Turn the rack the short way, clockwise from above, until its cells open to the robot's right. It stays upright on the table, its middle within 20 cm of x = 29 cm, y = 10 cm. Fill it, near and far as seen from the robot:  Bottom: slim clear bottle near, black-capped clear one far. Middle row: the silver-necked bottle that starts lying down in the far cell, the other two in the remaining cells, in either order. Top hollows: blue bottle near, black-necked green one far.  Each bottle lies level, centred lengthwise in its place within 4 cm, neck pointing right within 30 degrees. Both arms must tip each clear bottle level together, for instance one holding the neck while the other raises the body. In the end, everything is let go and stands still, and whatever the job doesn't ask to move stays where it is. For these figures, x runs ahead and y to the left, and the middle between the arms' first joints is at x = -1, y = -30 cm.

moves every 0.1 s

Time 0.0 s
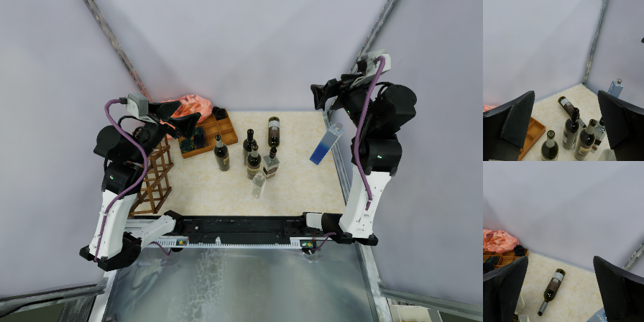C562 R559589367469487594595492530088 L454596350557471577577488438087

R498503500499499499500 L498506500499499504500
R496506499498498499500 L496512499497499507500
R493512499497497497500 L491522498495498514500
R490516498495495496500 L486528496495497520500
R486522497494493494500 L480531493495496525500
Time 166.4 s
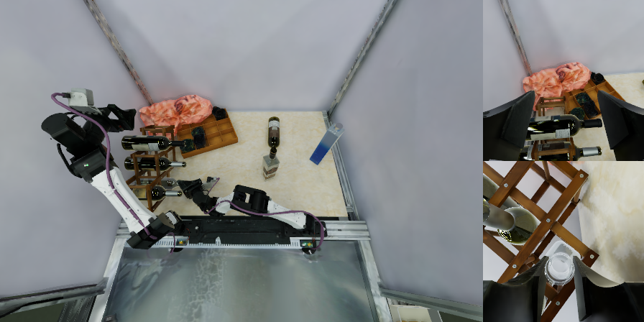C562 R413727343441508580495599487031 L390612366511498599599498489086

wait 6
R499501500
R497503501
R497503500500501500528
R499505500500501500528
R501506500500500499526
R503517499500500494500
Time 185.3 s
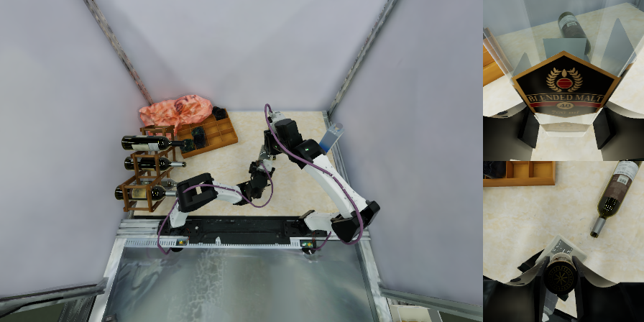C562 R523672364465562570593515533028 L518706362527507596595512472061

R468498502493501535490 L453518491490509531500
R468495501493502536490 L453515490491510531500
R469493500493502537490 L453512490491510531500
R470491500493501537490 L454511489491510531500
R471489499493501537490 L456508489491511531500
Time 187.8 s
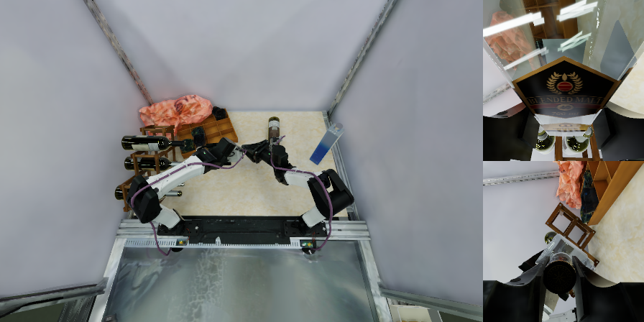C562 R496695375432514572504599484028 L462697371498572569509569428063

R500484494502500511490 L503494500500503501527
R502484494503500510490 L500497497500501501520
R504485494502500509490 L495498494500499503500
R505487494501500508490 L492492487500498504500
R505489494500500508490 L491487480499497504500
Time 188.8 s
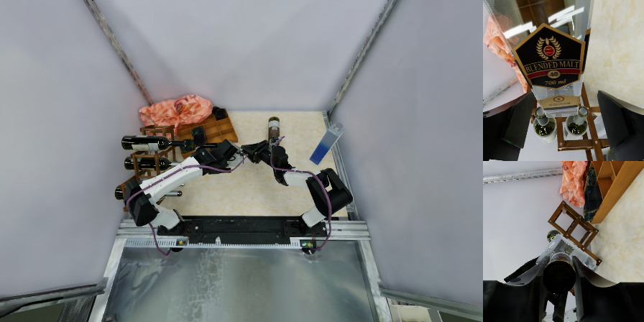C562 R496694374431512571502599485028 L462690361498576565505565424086

R507487496501501508490 L494472483506496500500
R507487496501501508490 L495474485506497499500
R506487496501500507490 L494474488507497499500
R504485498502500506490 L493479491507496499500
R504484500503500505490 L493479492507496499500
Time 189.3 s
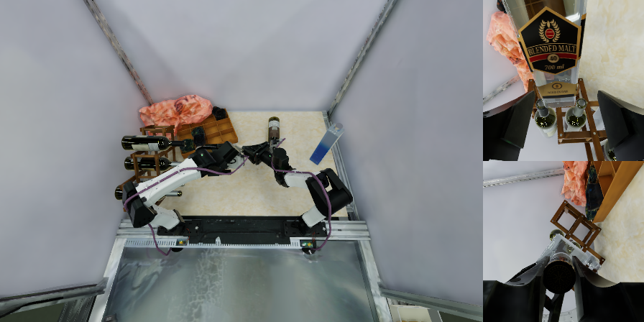C562 R497694373431510572497599483028 L463686357499576565504565424086

R503485500503500503490 L495479494507497498500
R502490499503500502490 L497478493507497498500
R501495498 L498478493508498498500
L497478493508498498500
R500503498 L495481495507497498500
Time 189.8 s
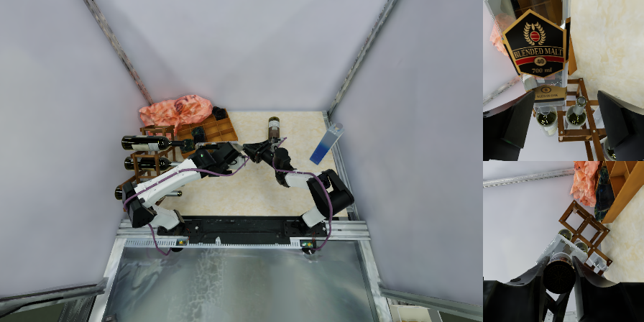C562 R497690373431505572493599487028 L464684356500576565504565424086

R500504499 L493482497507497498500
R500503500 L493483498507496498500
R500502500 L493485498507497498500
R500502500 L493485498507497499500
R500502500 L494485498507497499500
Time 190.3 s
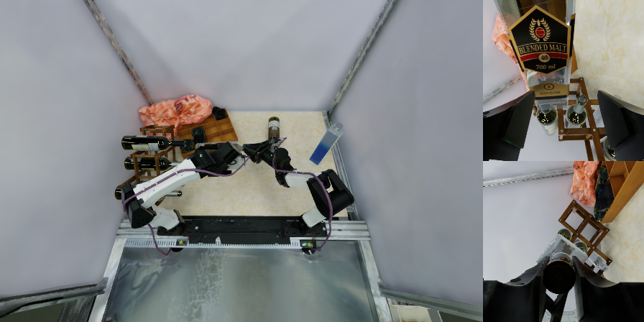C562 R497690373431505572493599487028 L464683356500575566504566425086

R500502500 L494487498506497499500
R500503500 L496492499504498499500
R500503500 L497497500
R500503500
R500502500 L500502500
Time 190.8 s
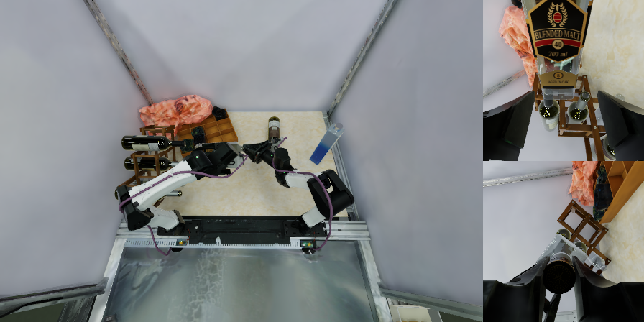C562 R497691373431506572494599486028 L463679355500571570507570429086

L501503500
L501503500
L501503500
L501503500
L501503500
L501503500
L501503500
L501503500
R498506504501501497490 L498499501500499498500
R496512507502503493490 L495495501501499495500
R491525512501506487490 L489488502502498489500
R486537518500508481490 L484480503503497484500
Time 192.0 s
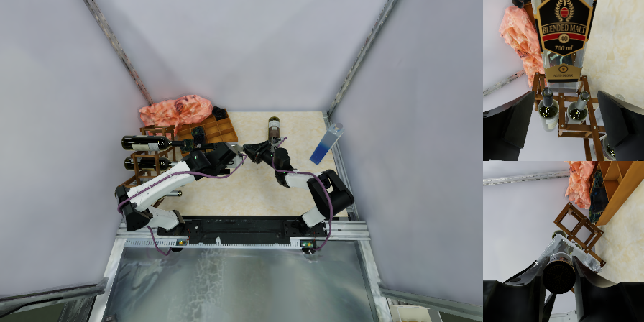C562 R498692373432507573498599488028 L462678355501571570508570429086

R486536519499508483490 L485481503503497485500
R478540520497508482490 L486479505503498483500
R473540520495510481490 L490481505503499483500
R473533519496509483490 L492484506502500484500
R465522515497507487490 L491481506504500484500
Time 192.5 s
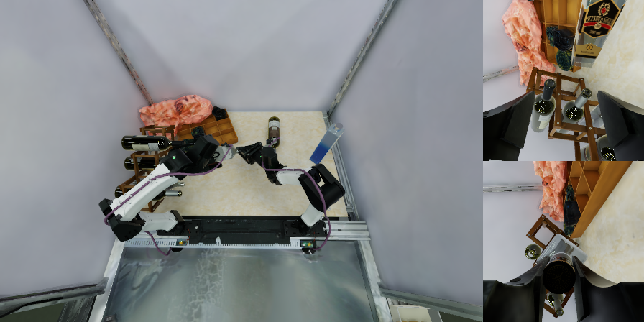C562 R491703378441523578517597485028 L454670356509568573527569433086

R462515510498505491490 L491480506505500484500
R454509508498504493490 L489478508505499484500
R461506507499503495490 L493482507504500487500
R460503504499502496490 L491480507505500486500
R460502502499501497490 L490475508507500483500
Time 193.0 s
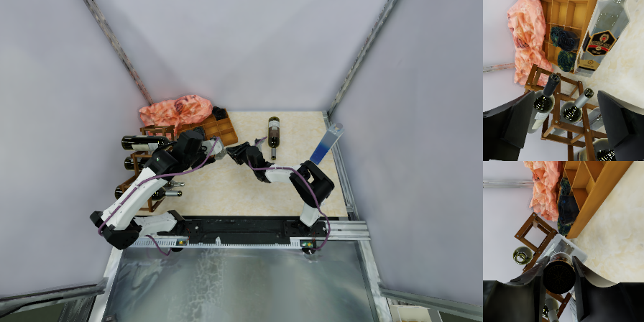C562 R476705378445529578526595483028 L447664358516563576542565437086

R463503503 L489473509507500483500
R464502500 L486466509510499480500
R467502498500500500490 L486462510511499479500
R477502501 L483457512512498476500
R484502504 L482451512514498474500
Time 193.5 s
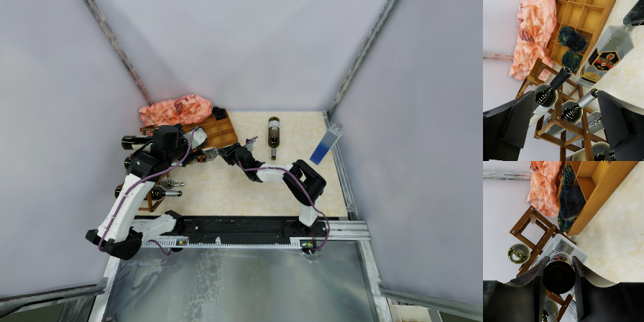C562 R467705377444531577529594483028 L435656360519555581560559446086

R490501505 L483448511515498473500
R491500506500502502490 L484447510516499473500
R491500506 L485447510516499473500
R490499505 L484447510517499474500
R491500504 L484447509517499474500
